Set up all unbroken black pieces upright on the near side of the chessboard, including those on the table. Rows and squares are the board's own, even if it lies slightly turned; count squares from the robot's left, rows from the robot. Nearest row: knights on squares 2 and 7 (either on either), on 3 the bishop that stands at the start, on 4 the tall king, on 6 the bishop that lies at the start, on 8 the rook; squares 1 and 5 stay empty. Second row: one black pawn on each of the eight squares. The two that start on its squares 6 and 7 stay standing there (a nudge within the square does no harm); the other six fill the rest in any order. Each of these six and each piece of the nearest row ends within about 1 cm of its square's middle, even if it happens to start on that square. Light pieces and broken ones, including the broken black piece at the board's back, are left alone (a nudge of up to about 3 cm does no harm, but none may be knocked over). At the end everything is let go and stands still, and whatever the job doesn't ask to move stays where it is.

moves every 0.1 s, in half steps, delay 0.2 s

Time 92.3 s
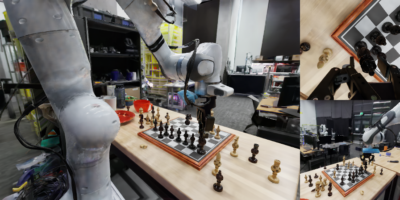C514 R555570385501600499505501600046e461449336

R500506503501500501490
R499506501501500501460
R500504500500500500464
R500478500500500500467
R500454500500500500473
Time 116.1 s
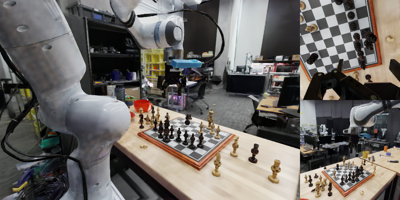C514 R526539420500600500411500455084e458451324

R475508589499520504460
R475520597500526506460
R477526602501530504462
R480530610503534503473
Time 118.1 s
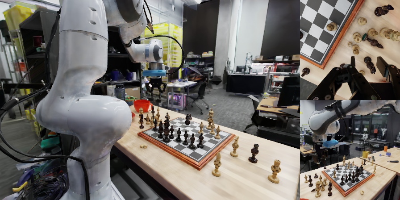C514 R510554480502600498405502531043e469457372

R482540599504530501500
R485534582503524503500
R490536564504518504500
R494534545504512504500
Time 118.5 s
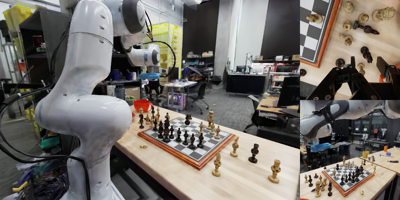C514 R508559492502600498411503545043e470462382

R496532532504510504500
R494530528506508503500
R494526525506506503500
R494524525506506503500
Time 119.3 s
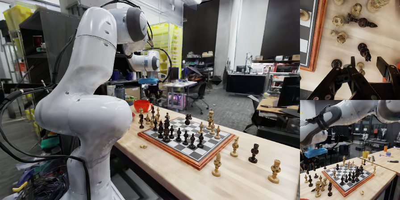C514 R507567497501600497415502553043e471467389

R493510521504502501500
R494506520506502503500
R496504518506502503500
R496504518506502503500
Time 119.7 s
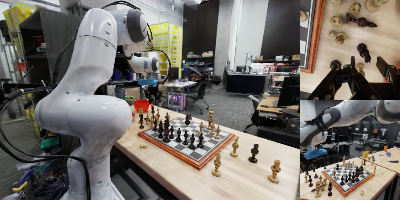C514 R507569497501600497416503554043e472468389

R496504518506502503500
R497504514
R499504510
R500502506
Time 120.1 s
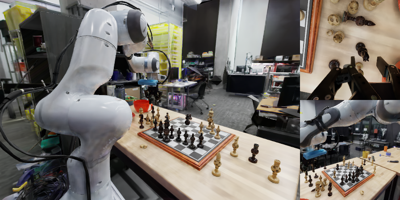C514 R506569499500600499416501554043e472468390

hold
hold
hold
hold
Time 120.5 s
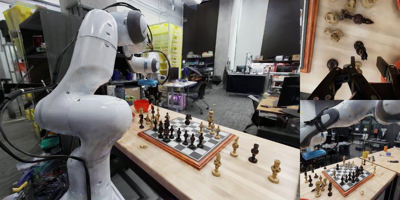C514 R506570500500600500416500555043e471469391

hold
R501514499
R501526499
R501554499
R501576499
R501580496
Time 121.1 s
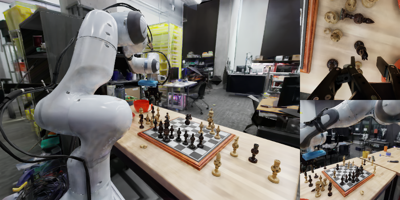C514 R507571500500600500417500555043e472469391

R500574494
R499550493
R497530491
R497512491
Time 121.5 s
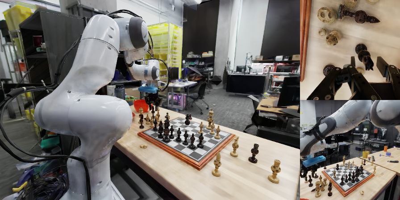C514 R507582501500600499417501555043e472473395

R497504491
R496502490
R496502490
R497502489500496500490
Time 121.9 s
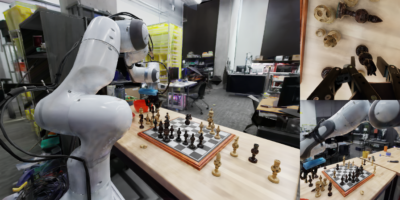C514 R507585501500600499417501555043e473474396

R497502489500496500490
R497502489500498500460
R497500491500498500468
R497472491500498500470
R497448494500500500475
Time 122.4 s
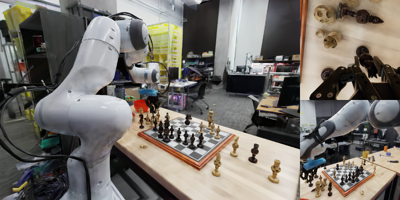C514 R507586501500600499416501554027e472474396

R497408494500500500475
R497378489499502501475
R496370465496510501490
R498374443496518501490
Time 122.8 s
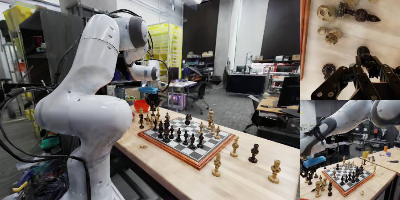C514 R507579501501600501416500554025e472471393

R501406418494530500490
R501438398494538500490
R498464398494538500490
R496480391494540500490
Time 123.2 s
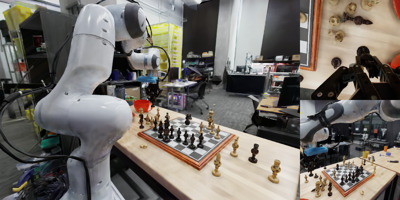C514 R507562496500600502420499560025e470464385

R496486391496542499490
R498488401497540497490
R498488401499540496490
R501488398497542494490
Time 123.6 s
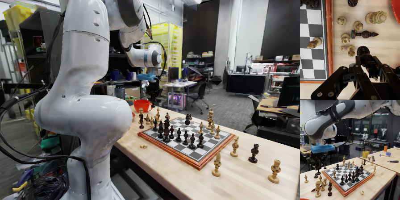C514 R507560482498600500432499573025e469458374

R501488407499538493490
R503486404500540494490
R503484401500542494490
R505484408500540494490
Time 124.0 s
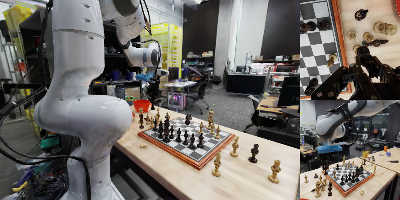C514 R507559469498600499446499584025e467453363

R508484405500540494490
R508484402500542494490
R509486410500538492490
R509484407500540492490
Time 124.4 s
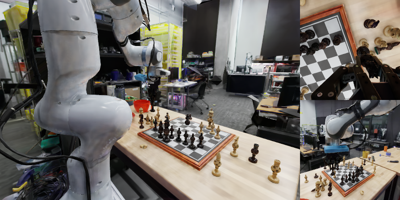C514 R506558455497600499461500592025e465451352

R509484404501542493490
R510484411501540493490
R510490411501538493490
R510494417501536493490
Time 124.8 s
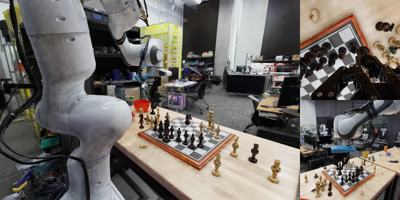C514 R506558442497600499478500598025e462449340

R510498425499534493490
R512496444499528493490
R512504463500522492490
R513510479500516492490
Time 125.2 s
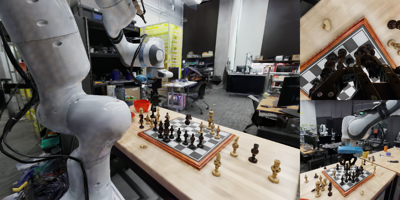C514 R506559430497600499493500600025e459450330

R514516489500514492490
R516516493499512493490
R517512494499510493490
R518510496499510493490
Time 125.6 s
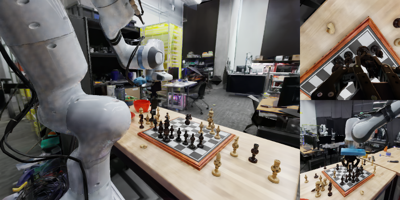C514 R505562426497600500499500600025e457450327

R520510497499510493490
R520510497497510494490
R520506500497510494490
R520502503496508493490
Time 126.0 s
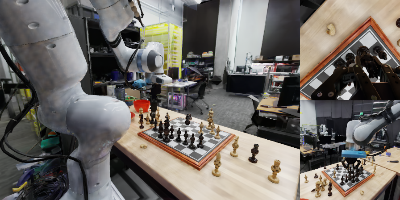C514 R505564425497600501501499600025e457450327

R520498506496508493490
R520496506496506493490
R520496506497506494490
R520494506497506494490
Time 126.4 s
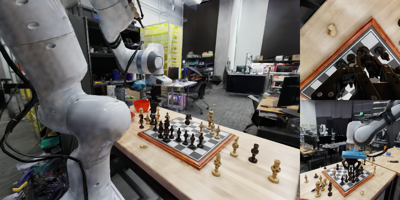C514 R505565425497600501502499600025e457450327

R518494507497506494490
R514494509499504496490
R510496507
R506498506
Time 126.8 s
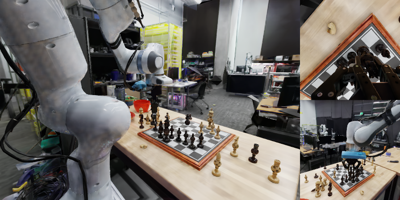C514 R506565425499600500504500600025e457450327

hold
hold
hold
hold
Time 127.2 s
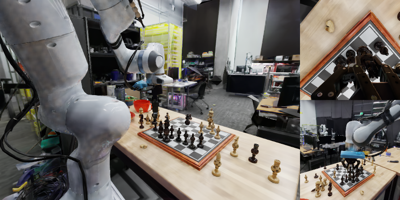C514 R508565426500600500505500600025e457450329

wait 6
R500508497
R503518497
R503546497
R503572497
R503582497
R503578497
